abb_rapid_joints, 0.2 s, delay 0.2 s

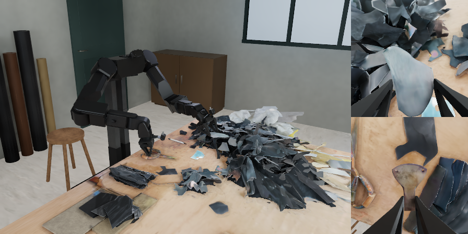R joints -43 55 60 -91 -65 -3 72, 432 -329 90, 13 7 -99, 46 -89 0, 17. L joints 45 3 -37 61 18 20 -51, 647 -15 150, 75 -17 -64, -24 -97 -3, 62. Camera 1361 -1484 835, -52 78 -34, 83 55 0
T_ROB_R: MoveAbsJ [-43.2,55.1,59.7,-91.3,-65.3,-3.3,72.4], vmax, fine, tool0;
T_ROB_R: g_MoveTo 16.6;
T_ROB_L: MoveAbsJ [44.6,3.5,-37.0,61.1,17.6,20.3,-51.1], vmax, fine, tool0;
T_ROB_L: g_MoveTo 61.6;

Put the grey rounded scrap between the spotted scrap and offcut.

T_ROB_R: g_MoveTo 11.5;
T_ROB_L: MoveAbsJ [38.9,8.4,-46.4,60.3,17.7,20.4,-44.3], vmax, fine, tool0;
T_ROB_L: g_MoveTo 56.6;
